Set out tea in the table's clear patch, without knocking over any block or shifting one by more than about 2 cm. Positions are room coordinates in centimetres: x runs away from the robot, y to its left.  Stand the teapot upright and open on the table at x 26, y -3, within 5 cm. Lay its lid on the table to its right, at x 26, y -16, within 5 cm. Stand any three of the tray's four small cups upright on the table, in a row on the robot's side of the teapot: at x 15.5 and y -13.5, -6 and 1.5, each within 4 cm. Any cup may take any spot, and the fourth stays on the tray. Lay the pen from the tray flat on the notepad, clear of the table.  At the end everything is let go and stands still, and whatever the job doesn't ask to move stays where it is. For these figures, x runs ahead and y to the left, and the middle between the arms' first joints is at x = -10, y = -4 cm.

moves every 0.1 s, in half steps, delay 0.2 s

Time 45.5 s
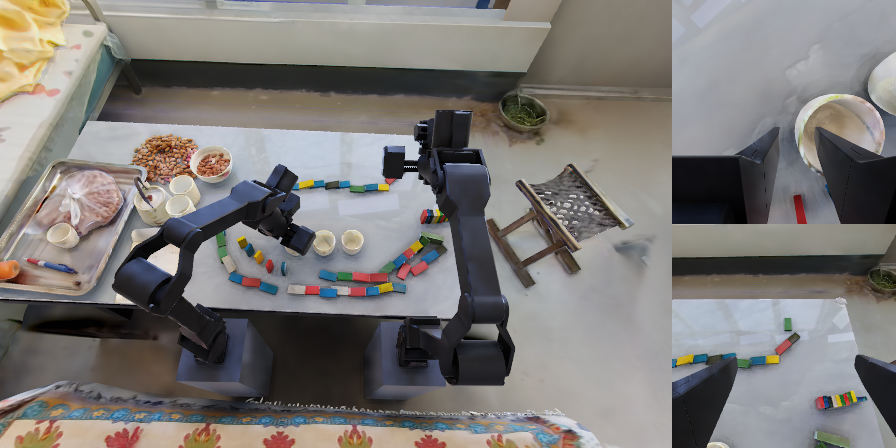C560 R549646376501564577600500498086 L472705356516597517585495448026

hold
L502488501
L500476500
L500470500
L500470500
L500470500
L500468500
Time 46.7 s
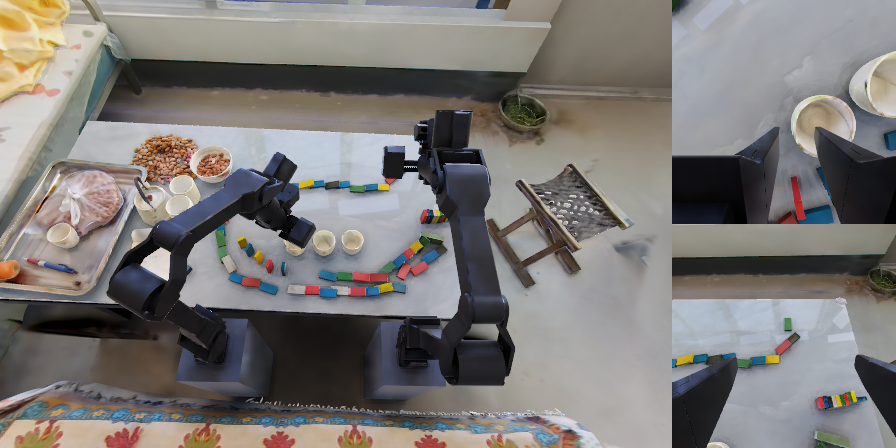C560 R549646376501564577600500498086 L472696356516597517585495448026

L494498506500498500500
L481492522500490500500
L460480549502480501500
L435470569504470500500
L407464581504462500500
L380460585504454500500
L356456583506450501500
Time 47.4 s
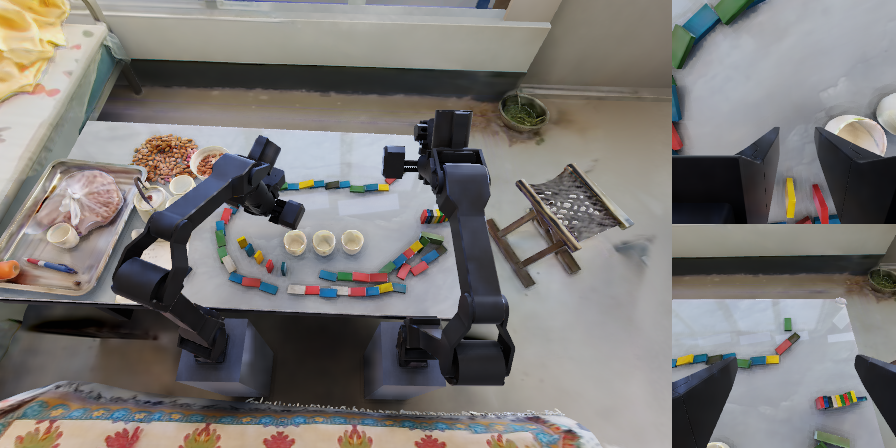C560 R549646376501564577600500498086 L460691369512597522594496465026

L337454573506448501500
L322454558505448503500
L314456535505448503500
L315458517505450503500
L326462498504452502500
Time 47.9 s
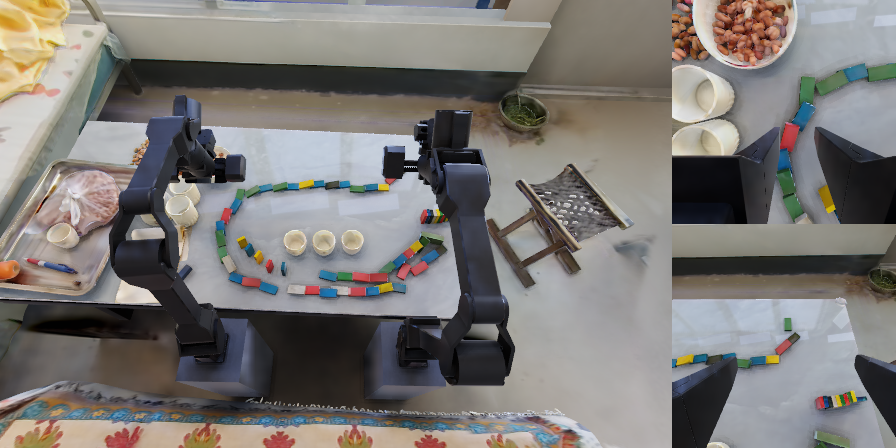C560 R549646376501564577600500498086 L419680386499596529600498510026

L345468483503458504500
L370474474503466504500
L403480477503476504500
L445488484502486501500
L479494493500494500500
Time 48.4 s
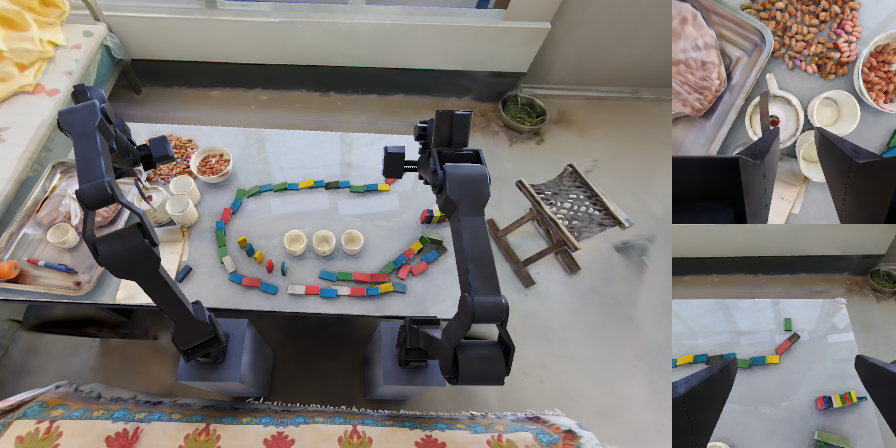C560 R549646376501564577600500498086 L382673382487595529591500542026

L496500498
hold
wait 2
L498512504500496500500
L496522507500492500500
L495530509500490500500
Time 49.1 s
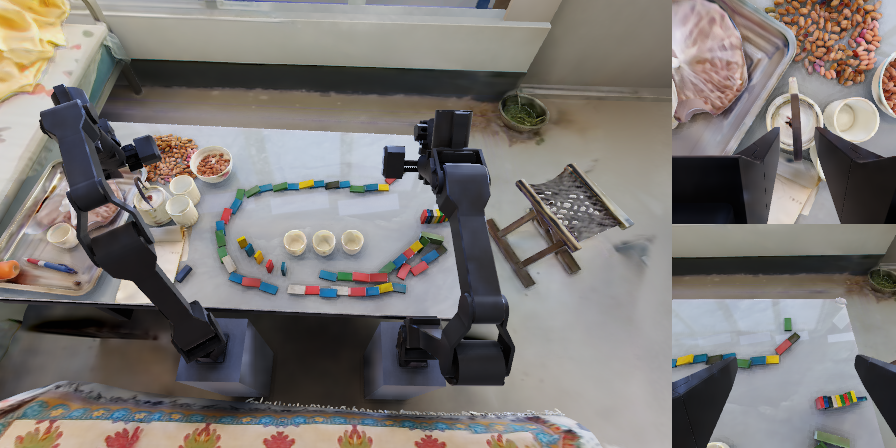C560 R549646376501564577600500498086 L379674382486595529589500545026

L497528505
L499530502
L500530500
L500526500
L500518500
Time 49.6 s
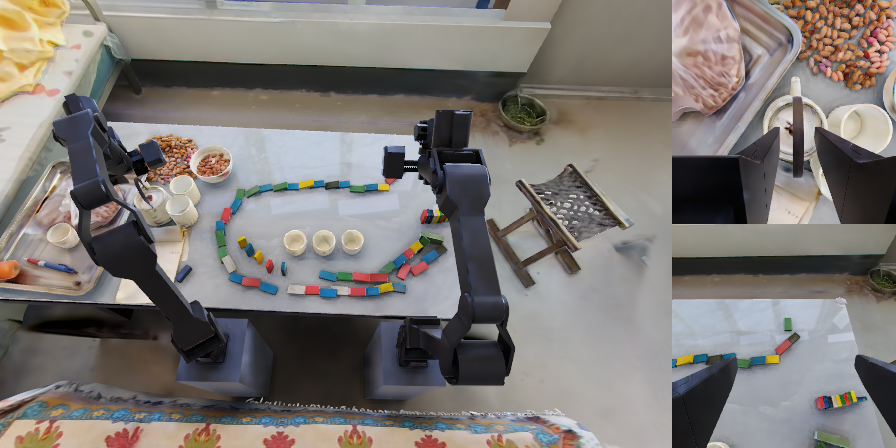C560 R549646376501564577600500498086 L379681383484595528587500549026

L498512499
L499506497500500500474
L500502500500500500474
L500500500500500500489
L498498499500500500493
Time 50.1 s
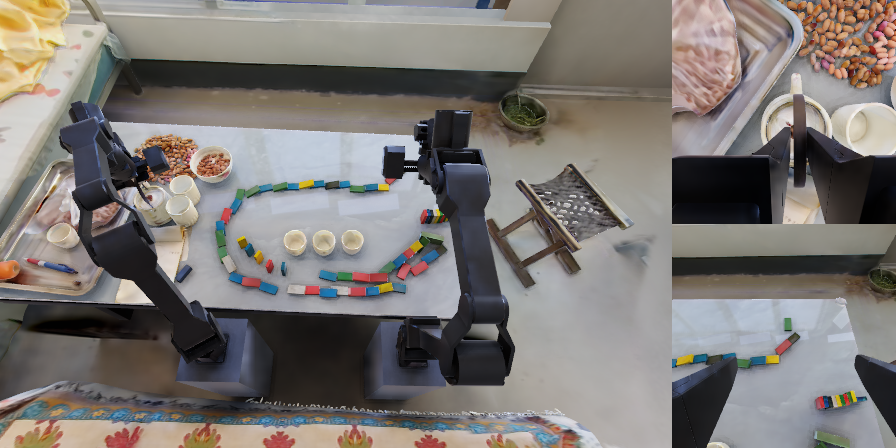C560 R549646376501564577600500498086 L379684383485595528587500549007

L500498500500500500493
L500500500500500500493
L497486501
L500476500
L500468500
L500466500
L499466502
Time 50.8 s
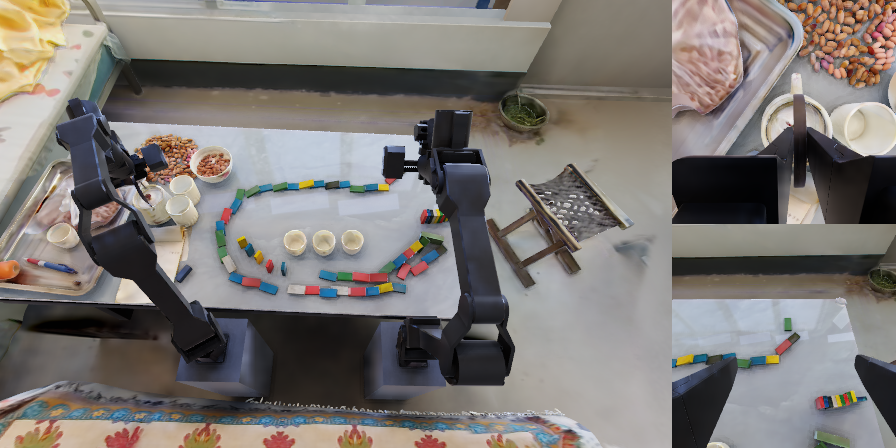C560 R549646376501564577600500498086 L379680382485595527587500549007

L500470500
L500468500
L500478500
L498478499
L496474498
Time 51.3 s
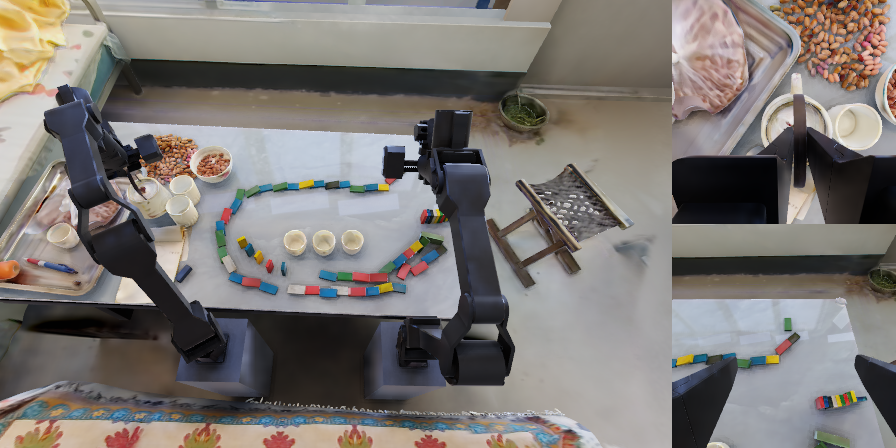C560 R549646376501564577600500498086 L379673383485595528587500549007

L495468497
L495468497504500502493
L495468497
L495468497
L497468496
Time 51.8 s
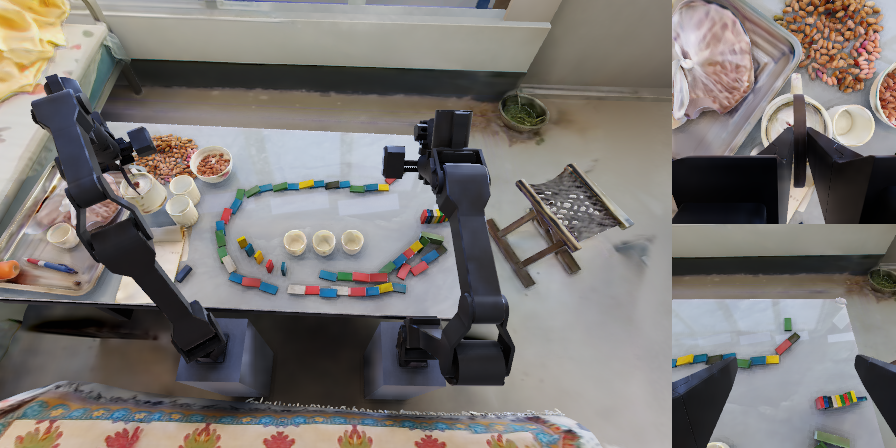C560 R549646376501564577600500498086 L378667382484595528587500549007

L497470496502500501493
L496468495
L495468497504500502493
L495468497
L496468495
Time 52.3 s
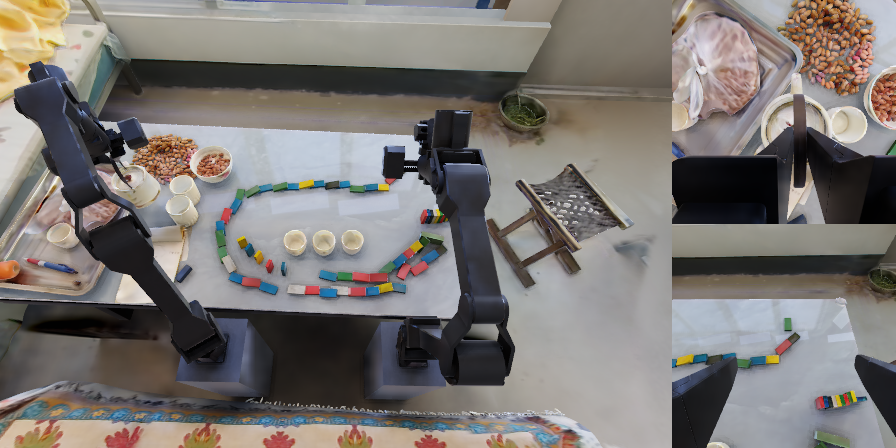C560 R549646376501564577600500498086 L376659381483594529587500549007

L497480496
L498492499
hold
hold
L500496500
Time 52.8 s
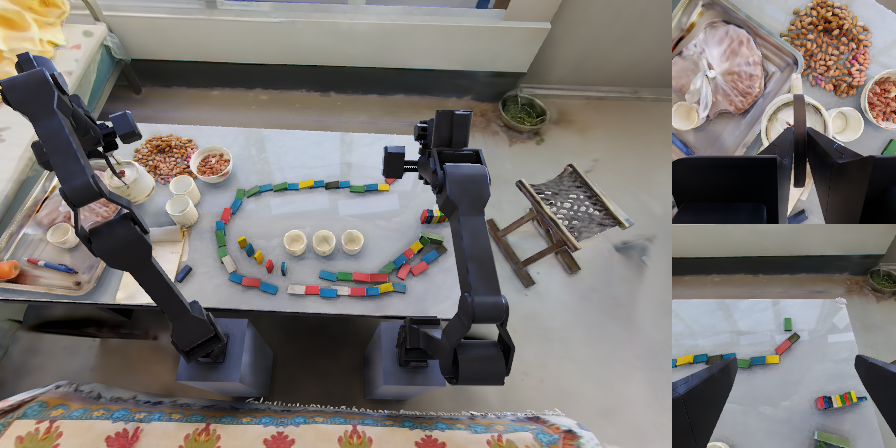C560 R549646376501564577600500498086 L376656381483594530587500549007

L501496498
L511498506502504501493
L536504522502514501493
L573512542500528500493
L611516556498540499493
L646518562498550499493
L676524558497558501493
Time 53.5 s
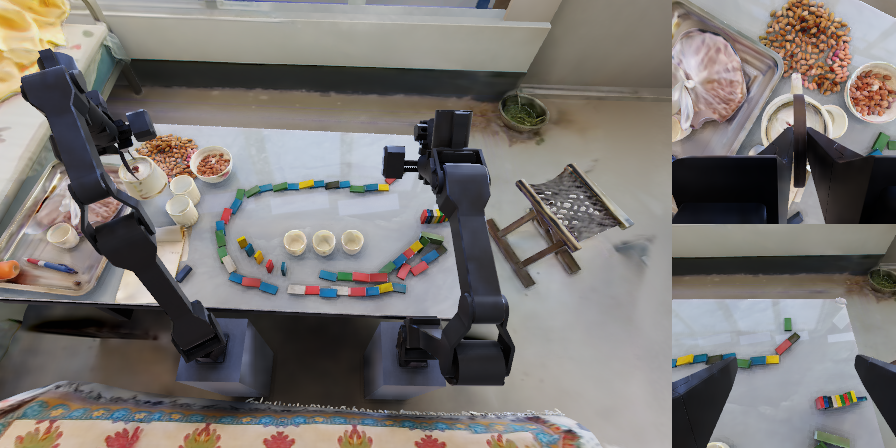C560 R549646376501564577600500498086 L393658390490594533596500529007

L699526545497564501493
L713528528497568501493
L718528506498568499493
L717530482498568499493
L706528460498566499493
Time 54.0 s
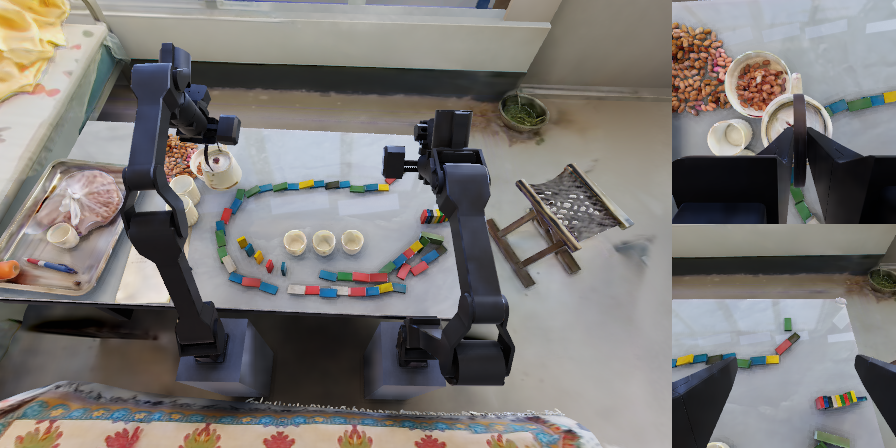C560 R549646376501564577600500498086 L439664398507594532598500478007

L686526447499562502493
L659522439499554502493
L627520439500544500493
L591516450500532500493
L554510468500520500493
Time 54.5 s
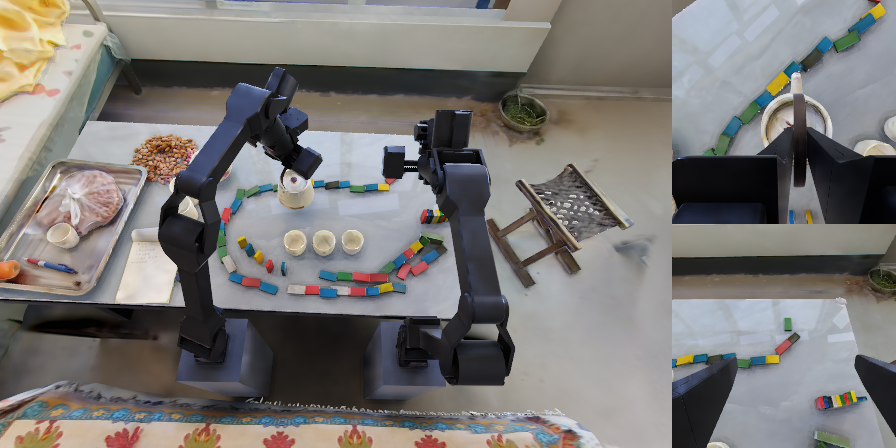C560 R549646376501564577600500498086 L483670385522595523575499434007

L521502486500508500493
hold
hold
hold
hold
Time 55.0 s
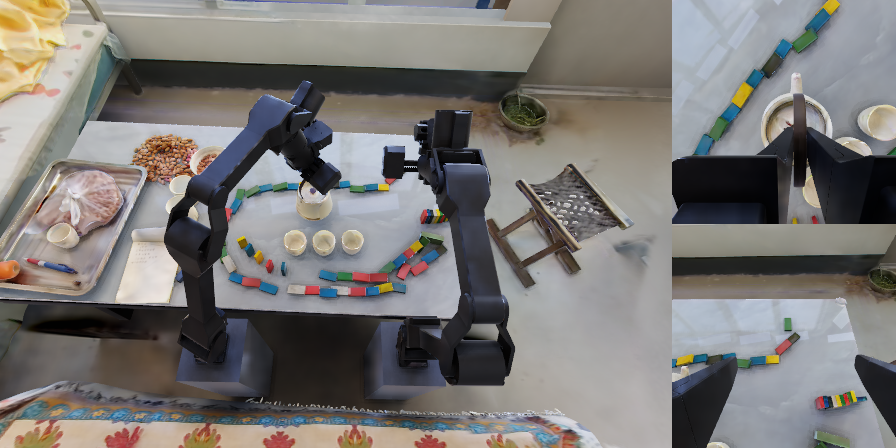C560 R549646376501564577600500498086 L490671381524595522569499427007

L500512500
L500524500
L500532500
L500532500
L500530500
L500532500
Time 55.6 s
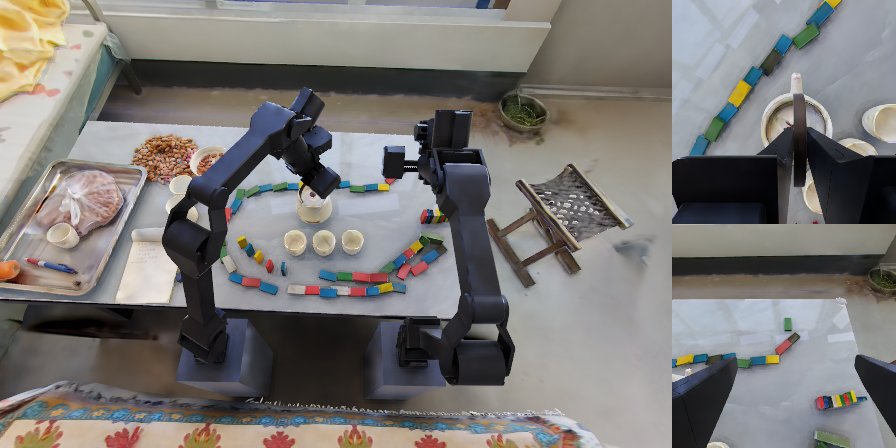C560 R549646376501564577600500498086 L490676381524595522569499427007

L500530500
L498528499
L500520500
L500512500
L500510500
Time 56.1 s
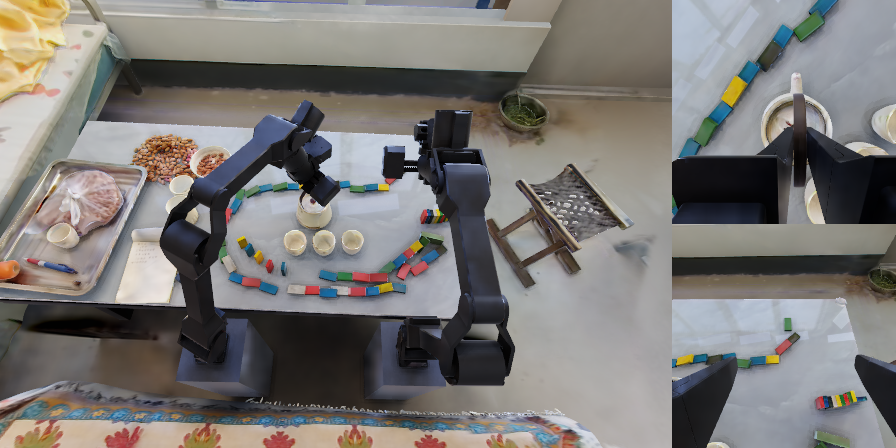C560 R549646376501564577600500498086 L490683380524595522569499427007

L500508500499500502519
L500504500499500502519
L498504499500500500517
L498504499
L498506499
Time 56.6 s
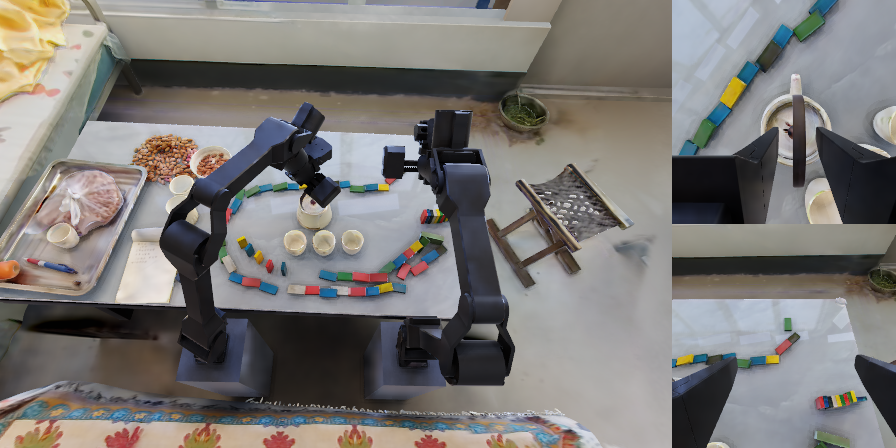C560 R549646376501564577600500498086 L490683380524594522569499427027

hold
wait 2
L500488500
L500476500
L500468500
L500470500
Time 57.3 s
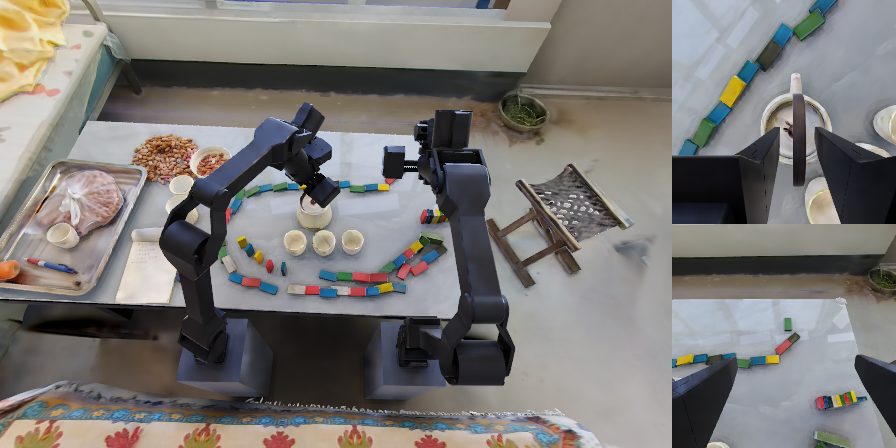C560 R549646376501564577600500498086 L490682380524595522569499427026

L500470500
L500470500
L500472500
L500484500
L500494500
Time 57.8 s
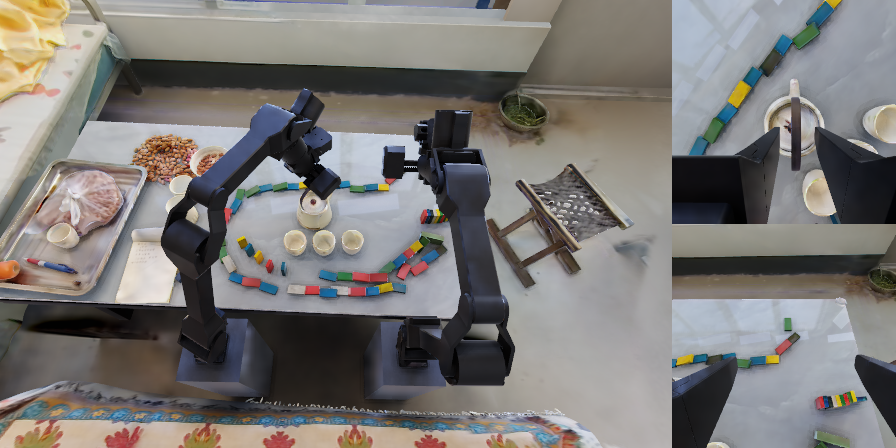C560 R549646376501564577600500498086 L490674380524594522569499427026

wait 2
L495502504500498500500
L478504515497490501500
L452508529497482501500
L426512544499472502500
L400518553497464501500
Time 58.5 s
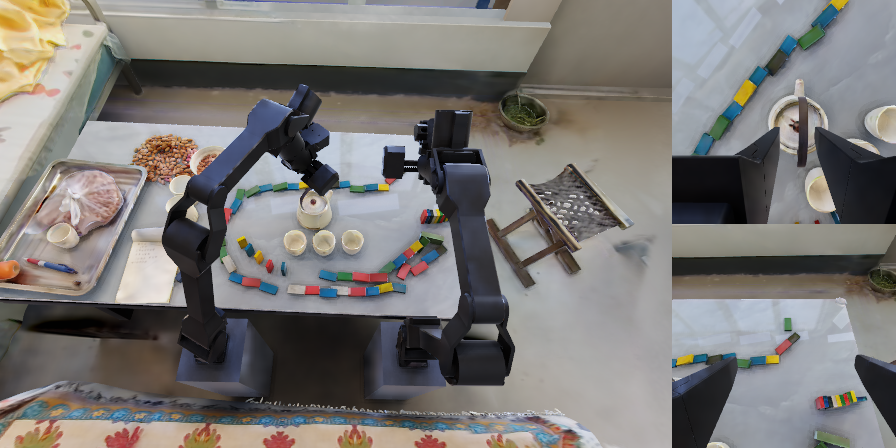C560 R549646376501564577600500498086 L486674383523595522573499431026

L378520556497454501500
L354524554497448501500
L334524548497444501500
L315528538496438500500
L301528521496434500500
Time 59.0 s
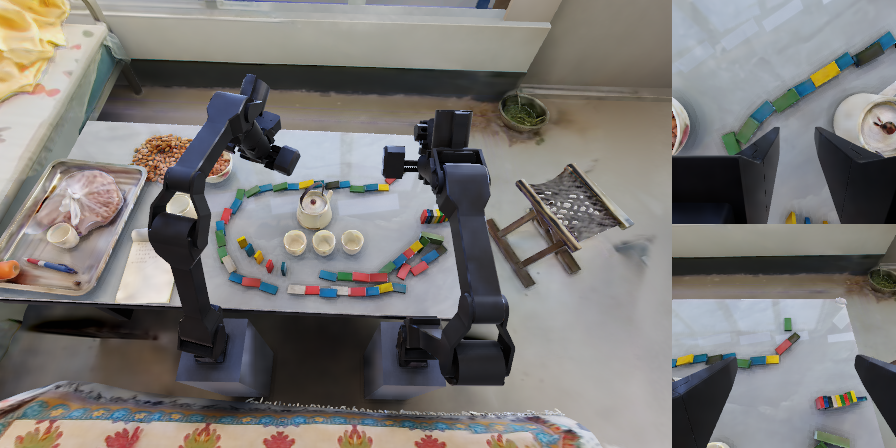C560 R549646376501564577600500498086 L453679397512595527594498465026

L290532501496430500500
L282532481496430500500
L281532458496428500500
L287532435497428501500
L297532413498428499500
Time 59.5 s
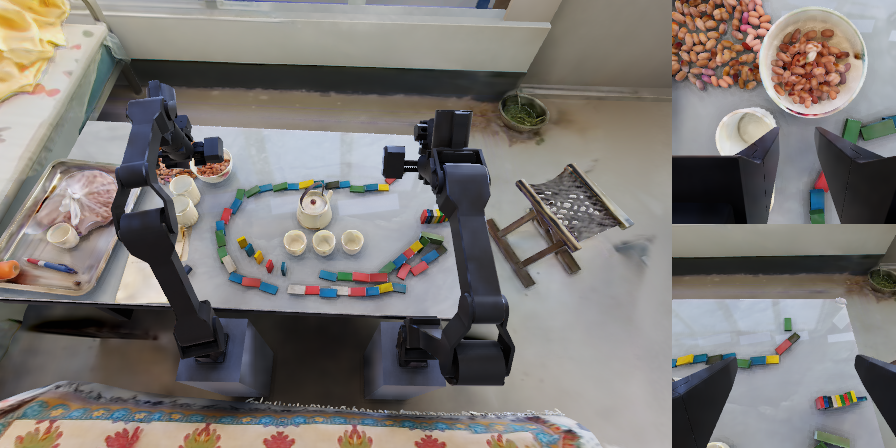C560 R549646376501564577600500498086 L401687395495597525597498525026

L309532395496430498500
L326530381496432498500
L348528373498436499500
L371526370498440499500
L390524371498446499500
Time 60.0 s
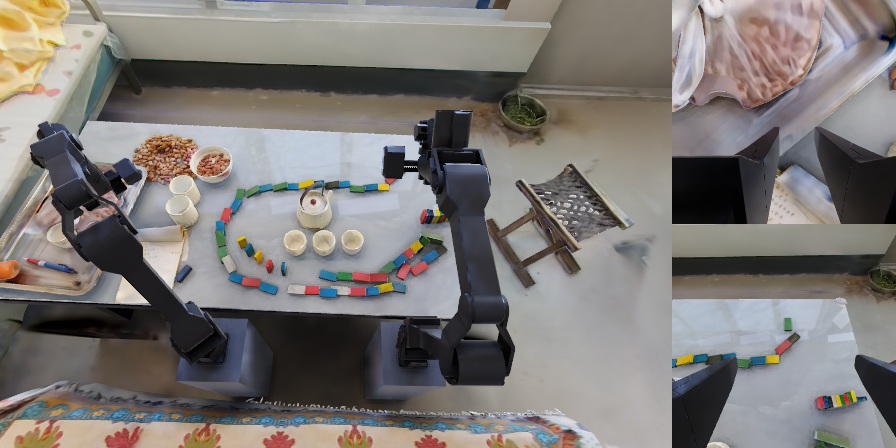C560 R549646376501564577600500498086 L351695365482597515561499579026

L411522380498452499500
L431518394498460499500
L449516410498468499500
L466510433498476499500
L483508461500486500500
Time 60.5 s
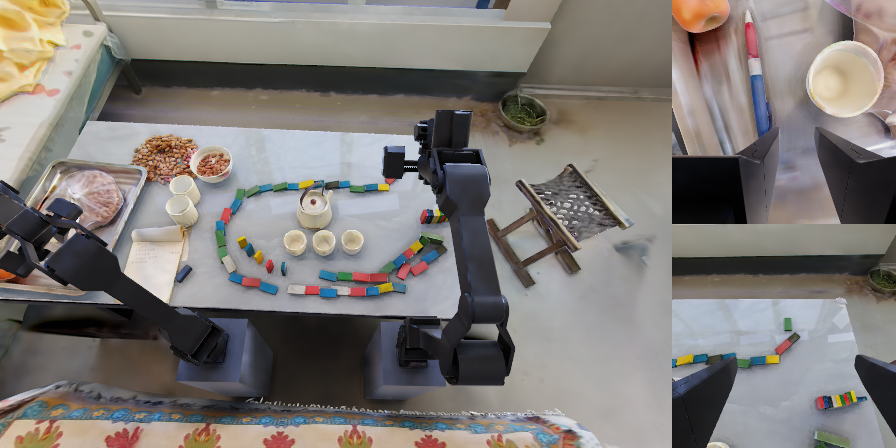C560 R549646376501564577600500498086 L333700340479598507531500595026

L493502487
hold
hold
hold
hold
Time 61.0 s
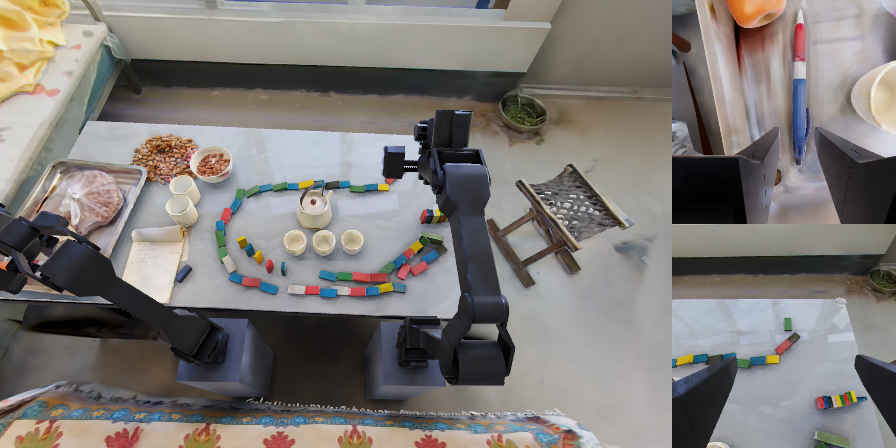C560 R549646376501564577600500498086 L331701336478598505525500597026

L489504503501500494500
L480510507502500488500
L475512509503500486500
L484510507502500492500
L484510507502500492500
L479510509502502488500
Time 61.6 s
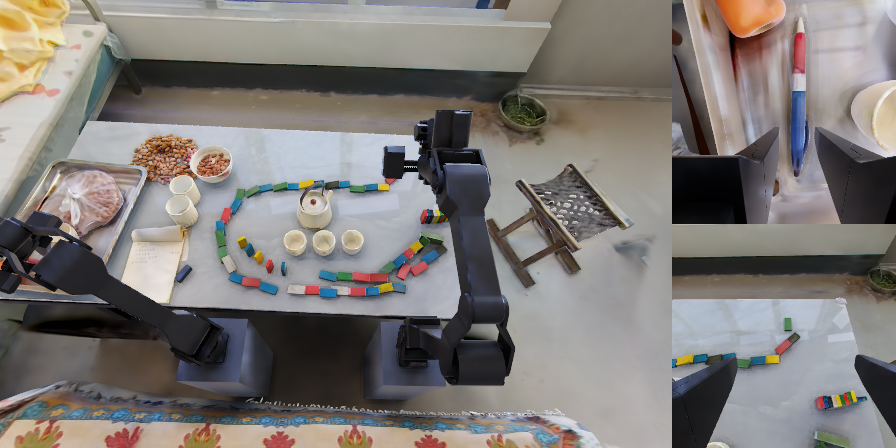C560 R549646376501564577600500498086 L327702337486599507524497597026

L474512511503502486500
L483508507503500490500
L494516503
L499524502
L503532499
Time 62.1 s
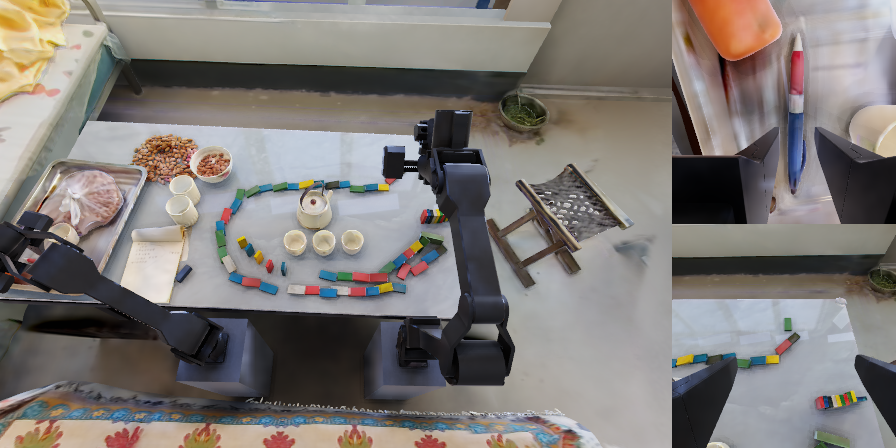C560 R549646376501564577600500498086 L322705339494599509524493597026

L503532499
L500524500
L499514502
L500510500
L500506500500500500474
